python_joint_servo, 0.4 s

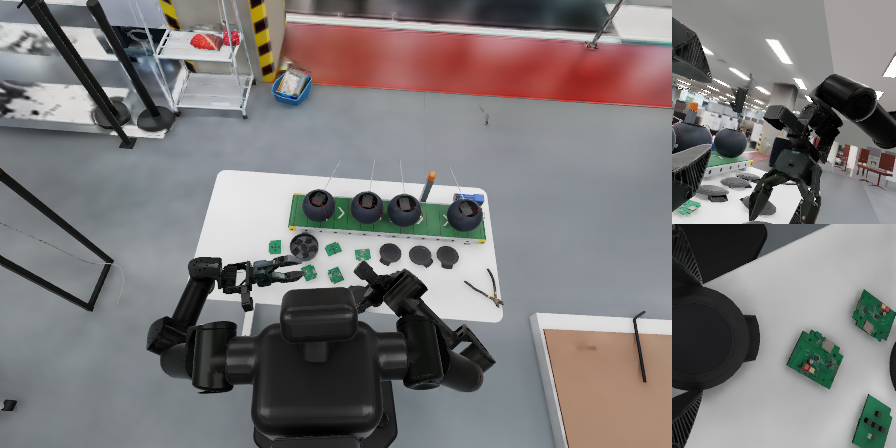R joints 2 -40 25 -134 -10 79 30, 298 -136 12, 19 40 -90, 79 -60 -10, 89. L joints -15 39 -23 -76 -56 -77 17, 347 58 202, 12 -99 11, -22 -13 -97, 59. Camera -147 -27 1395, 48 -2 -88, -2 -100 1
right.servo_j([0.037, -0.690, 0.444, -2.347, -0.176, 1.370, 0.530])
right.gripper.move(0.089)
left.servo_j([-0.263, 0.684, -0.399, -1.329, -0.982, -1.341, 0.301])
left.gripper.move(0.059)

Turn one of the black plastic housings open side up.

right.servo_j([-0.320, -0.687, 0.311, -1.999, -1.104, 1.561, 0.121])
right.gripper.move(0.078)
left.servo_j([-0.291, 0.714, -0.499, -1.364, -0.949, -1.262, 0.324])
left.gripper.move(0.058)
